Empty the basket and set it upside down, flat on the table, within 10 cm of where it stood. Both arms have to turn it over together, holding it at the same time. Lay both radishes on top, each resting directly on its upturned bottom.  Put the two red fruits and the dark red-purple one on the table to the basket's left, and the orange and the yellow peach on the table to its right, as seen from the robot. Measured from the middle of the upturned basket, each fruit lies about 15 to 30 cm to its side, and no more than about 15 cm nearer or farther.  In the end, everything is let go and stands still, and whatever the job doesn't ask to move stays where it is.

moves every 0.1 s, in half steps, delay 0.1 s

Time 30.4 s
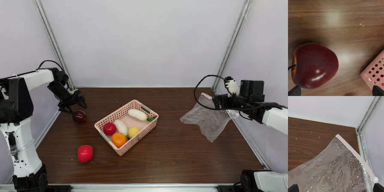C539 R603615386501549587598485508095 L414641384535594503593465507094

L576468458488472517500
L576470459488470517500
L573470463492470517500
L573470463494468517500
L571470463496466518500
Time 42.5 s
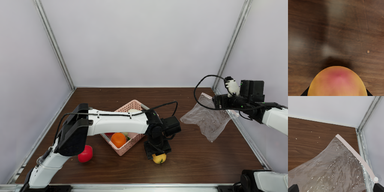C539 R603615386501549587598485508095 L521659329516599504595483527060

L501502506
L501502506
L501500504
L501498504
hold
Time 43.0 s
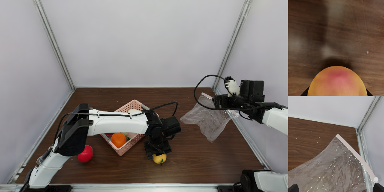C539 R603615386501549587598485508095 L522659329517598504595483527060

hold
hold
hold
L498498502500500500516
L498498502500500500516
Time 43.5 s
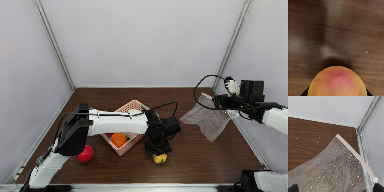C539 R603615386501549587598485508095 L522659329517598504595482527064

L500498502500500500512
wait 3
L496476499
L492456499
L482418498
L478380501
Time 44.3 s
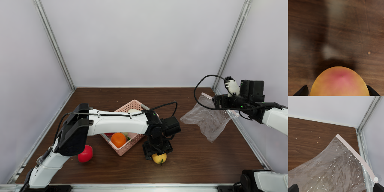C539 R603615386501549587598485508095 L521659329515599504595484527075

L458364525504494497500
L436362544506490499500
L418392558508486503500
L415422566509484507500
L424446559509486509500
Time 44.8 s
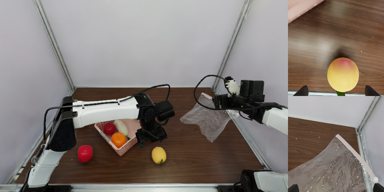C539 R603615386501549587598485508095 L512643336514599505593485532075

L427458553509488509500
L425462551509490511500
L425462549509490509500
L423458552511488511500
L418460554511488511500
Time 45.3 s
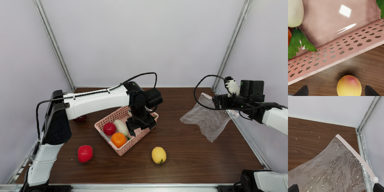C539 R603615386501549587598485508095 L499638349509599510590488541075

L423460550511490511500
L425462549511490509500
L432462544509490509500
L439464536509492509500
L448466529507494509500
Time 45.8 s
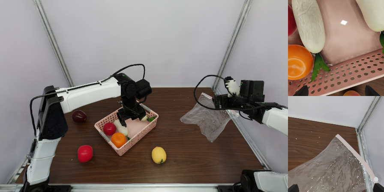C539 R603615386501549587598485508095 L487635360502599513587491548075

L461466521507496507500
L469464518507498505500
L476462517510498503500
L478462517510498501500
L478464517510496501500
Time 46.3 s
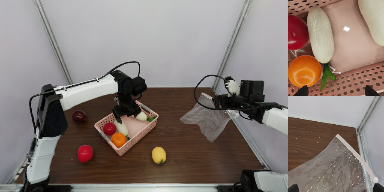C539 R603615386501549587598485508095 L482635363499599514586494550075

L480464517510496501500
L480462517510496501500
L480462516510498501500
L484462512508498499500
L489464509508500499500
